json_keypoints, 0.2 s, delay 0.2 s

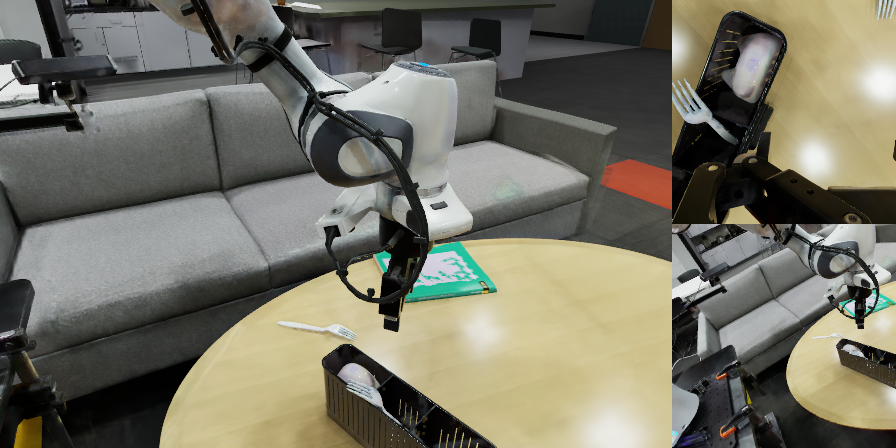R 693 11 175, 0 2 -100, 71 70 1, 89. Camera 391 -423 601, 37 80 -48, 91 -42 0
{"arm": {"points": [692.9, 8.9, 294.8, 654.1, -26.9, 174.2, 731.6, 49.2, 175.5]}}

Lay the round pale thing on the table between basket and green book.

{"arm": {"points": [663.6, -46.0, 292.7, 617.7, -70.7, 171.7, 711.6, -16.1, 173.7]}}
